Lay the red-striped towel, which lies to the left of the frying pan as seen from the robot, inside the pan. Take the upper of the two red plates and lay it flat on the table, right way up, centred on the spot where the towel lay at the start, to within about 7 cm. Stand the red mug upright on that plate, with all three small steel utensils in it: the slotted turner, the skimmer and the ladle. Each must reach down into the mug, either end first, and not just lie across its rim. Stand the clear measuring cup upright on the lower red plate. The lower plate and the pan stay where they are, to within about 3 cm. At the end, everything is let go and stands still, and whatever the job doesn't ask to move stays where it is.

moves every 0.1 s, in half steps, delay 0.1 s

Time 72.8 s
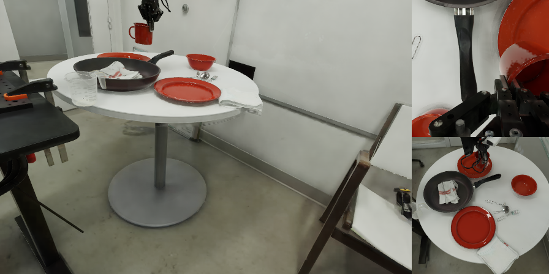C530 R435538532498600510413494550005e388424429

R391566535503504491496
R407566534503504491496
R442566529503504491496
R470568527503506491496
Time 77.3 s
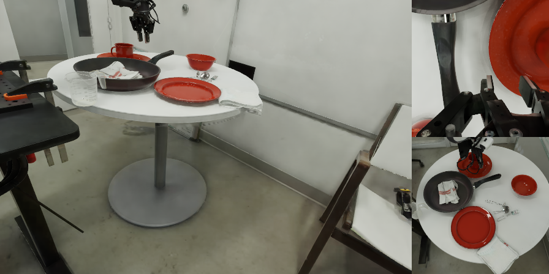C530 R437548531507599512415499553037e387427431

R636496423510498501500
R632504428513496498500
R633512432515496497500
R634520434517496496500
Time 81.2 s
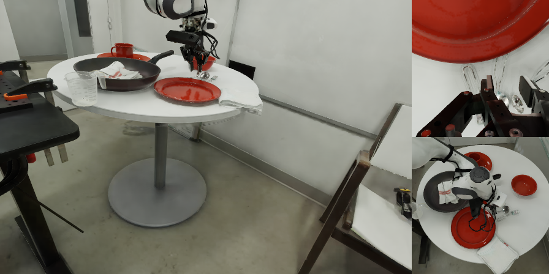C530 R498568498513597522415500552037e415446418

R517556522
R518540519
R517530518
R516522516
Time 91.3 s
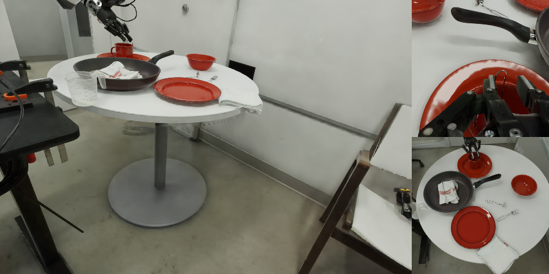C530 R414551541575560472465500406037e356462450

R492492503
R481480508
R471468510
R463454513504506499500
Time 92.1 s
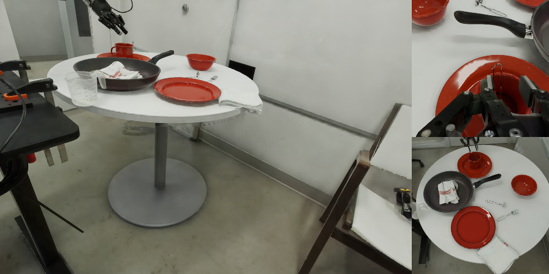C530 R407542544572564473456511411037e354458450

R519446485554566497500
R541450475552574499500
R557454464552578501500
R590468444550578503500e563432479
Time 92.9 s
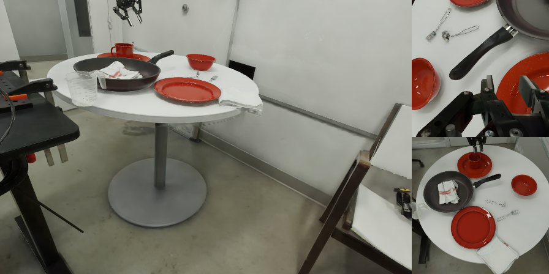C530 R429532536552580468415545473037e367444445

R621538404559568506500
R604546408561568507500
R592550414561566507500
R578554423559566509500
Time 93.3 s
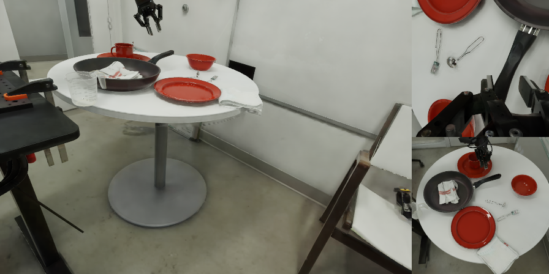C530 R451538524540589479412544519037e378432438

R570558431559564509500
R561562440559564509500
R558564446559562509500
R550562456552556509500
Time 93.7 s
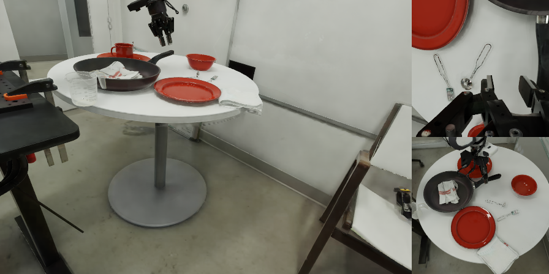C530 R465547513532595496425528560037e386427431

R543560464546550508500
R535556477538542506500
R528558488533534506500
R519556504523522506500
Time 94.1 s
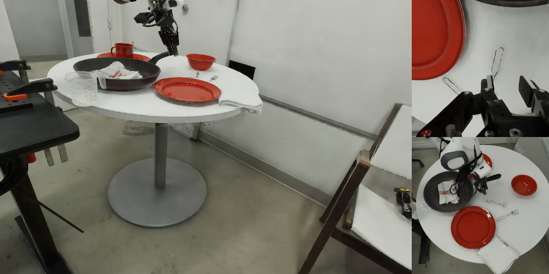C530 R474555505531594512447507584037e392427428

R513556513515514504500
R506542520509506503500
R500530524
R498522526
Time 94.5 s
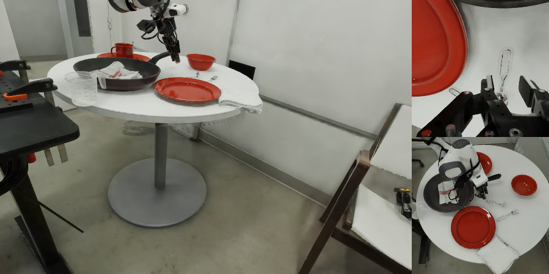C530 R476559503531594515453502588037e394429428

R498518526
R500518524
R498518523
R502516521
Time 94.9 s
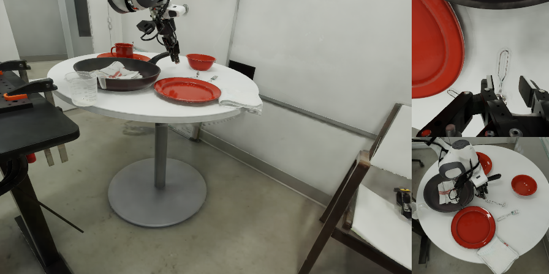C530 R476560504531594516453500588037e395430428

R506514516
R507508510
R505504504
hold
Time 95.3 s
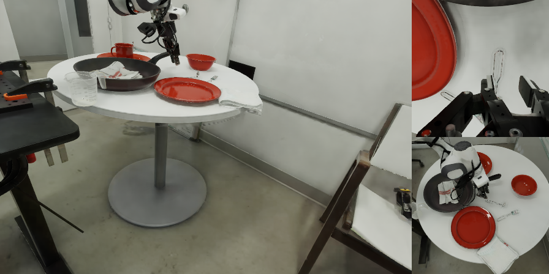C530 R476562507530594517453499588037e396432429

R498498497
R497496495
R497496495
R497496495
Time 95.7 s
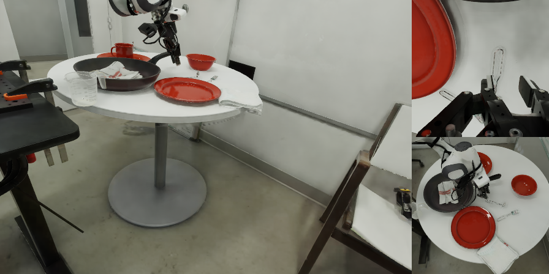C530 R476562507530594517452499588037e396433429

R497496495
R497496495
R497496495
R497496495
R497496495
R498496497
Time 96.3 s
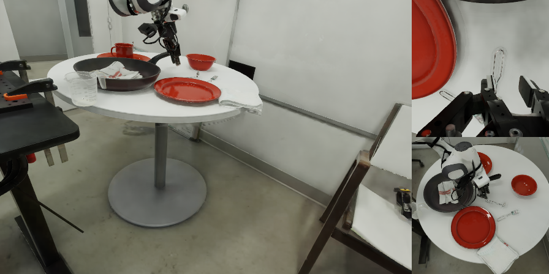C530 R476562507530594517452500588037e396433429

R498496497
R498498497
R498498497
R498500497
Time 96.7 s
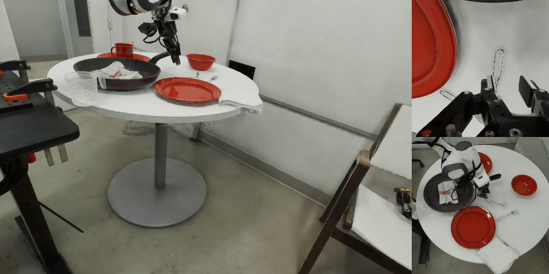C530 R476562507530594517452500588037e396432429

R498500497
hold
hold
hold
hold
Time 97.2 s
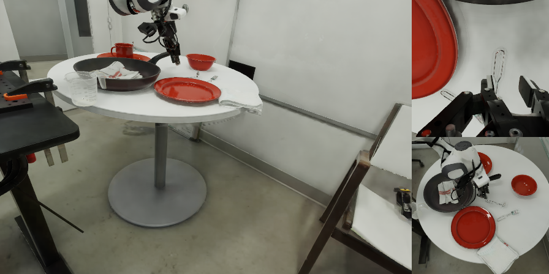C530 R476562506530594516452500588037e396432429

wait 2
R508524504
R517548508500498500500
R524568510
R530582516
R532576522
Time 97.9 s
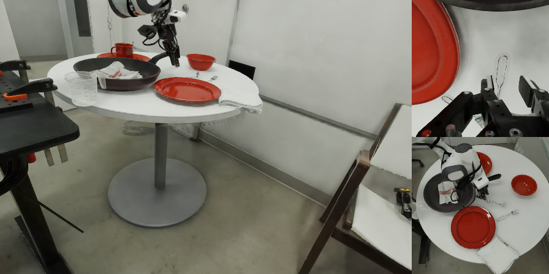C530 R476566505529594515452501588037e397434429

R530566526
R525548526
R522536526505496497500
R520528525505496497500
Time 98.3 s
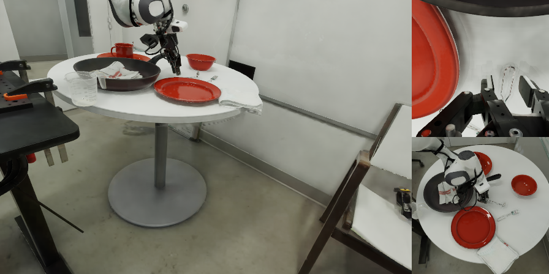C530 R478573505529595514452501588037e399440431

R518526524505496497500
R517524522505496497500
R516526520505496497500
R516524520505496497500
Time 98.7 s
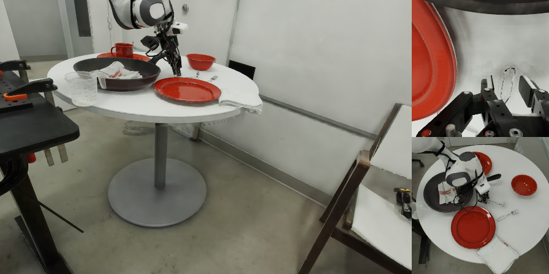C530 R478575505529595514452501588037e400442431

R516520520505498497500
R516518520505498497500
R515516519505498497500
R515516519
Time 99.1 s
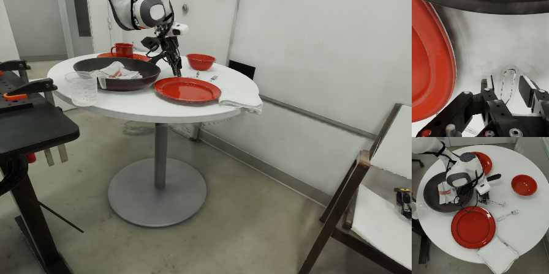C530 R479575506529595514452501588037e400443431

R514516517
R513516515
R509512510
R506506508
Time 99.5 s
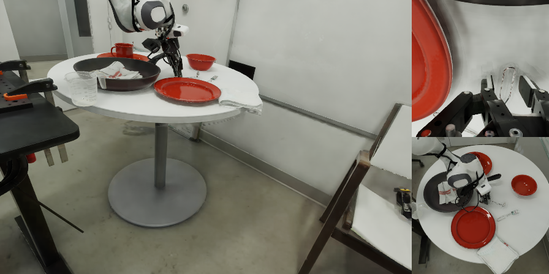C530 R480577507530594516452501587037e401445432

R502500506
hold
R496500498
R496500498
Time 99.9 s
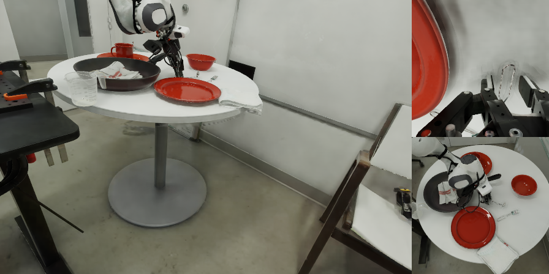C530 R481577508531594517451500587037e401447432

R496500498
R496500498
R496500498
R496500498
R495500496
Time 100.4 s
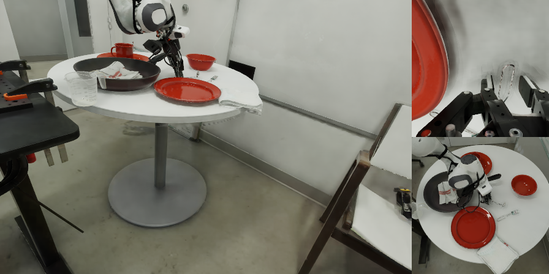C530 R481577508530594517451500587037e401447432

R497500495
R497500495498500501464
R497500495498500501464
R497500495498500501467
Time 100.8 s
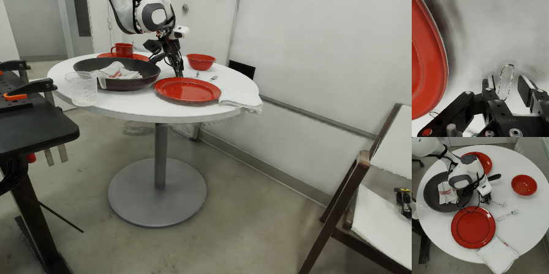C530 R481577508530594517451500587024e401447432

R497502495498500501477
R495500496498500501486
R495500496498500501488
R495500496498500501488
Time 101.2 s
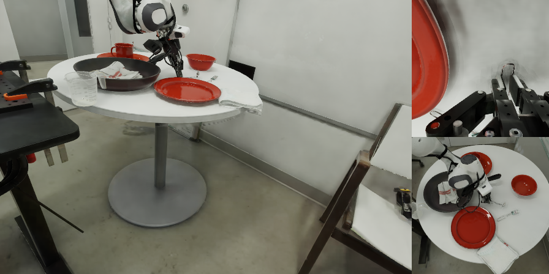C530 R481577508530594517451500587013e401446432

R495500496498500501488
R495500496
R495500496
R495500496
R495500496
R495478496
R495454496
R491430501491490501490
R488408508483480500490
R479388519469462497490
R470378527456448496490
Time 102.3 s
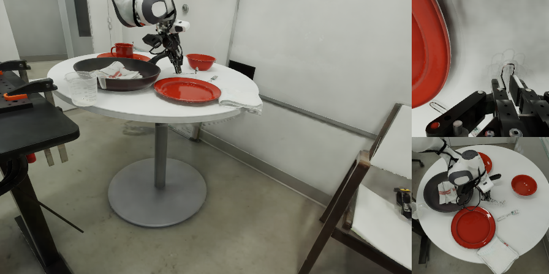C530 R478569509527595513444505583013e399441431

R465376533451438495490
R465376541447434493490
R467382544447432493490
R468386546446430491490
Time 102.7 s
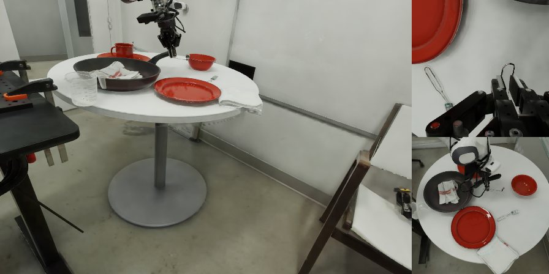C530 R470555513525597498423521560013e394434431

R464388551447430490490
R462388555449428489490
R449386561448428487490
R440384565449428486490
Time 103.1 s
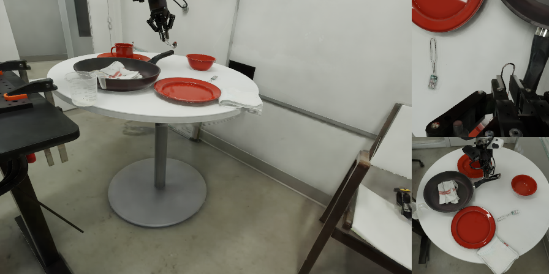C530 R460540519529594482407532520013e387432434

R422388570451428485490
R412392574454426485490
R407412573455426487490
R406426568456426489490
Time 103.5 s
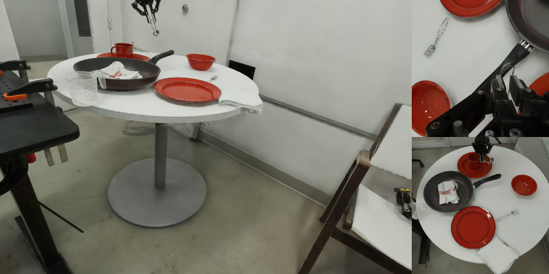C530 R443526527540587472409533474013e378432438

R419454562456426489490
R430476557456426489490
R448498552455428487490
R460510548455432487490
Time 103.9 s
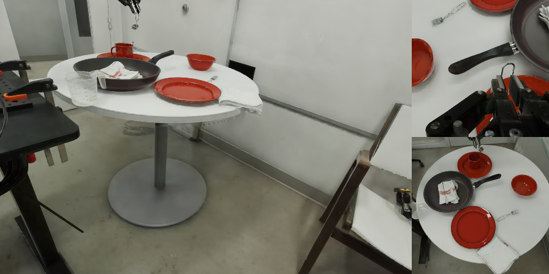C530 R425520534552580470428522434013e368433441

R473520545458438487490
R479524543462444487490
R489532541471456489490
R497538538478466488490
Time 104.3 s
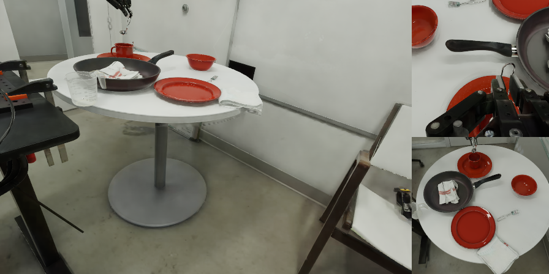C530 R417525537563572470454504411013e363437444

R508542533489480488490
R516546530498488489490
R518546531505494489490
R518544534508496490490
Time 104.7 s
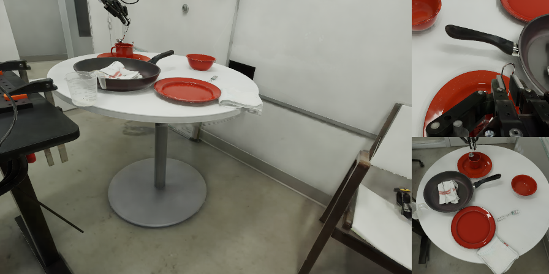C530 R415534536566568469463494407013e361443446

R516542538510496491490
R514544539512496489490
R512544540512498489490
R511544538515498490490
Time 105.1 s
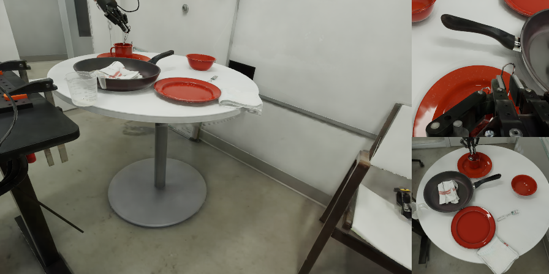C530 R414541536566568469464492407013e361446447

R511536538515498490490
R511528538515498490490
R512512540515500490490
R515502540517500489490
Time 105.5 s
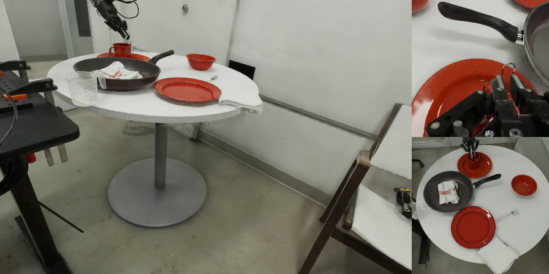C530 R414547535566568469465491407013e361450448

R515496540517500489490
R514494539517500489490
R514494539515500490490
R513494537515500490490
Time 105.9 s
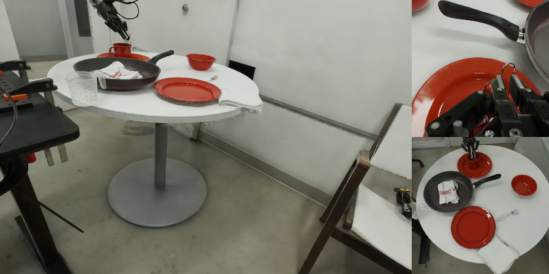C530 R414548536566568469465493407013e361451448

R512496533512500489490
R510500522507498493490
R508500512504498495490
R505500504
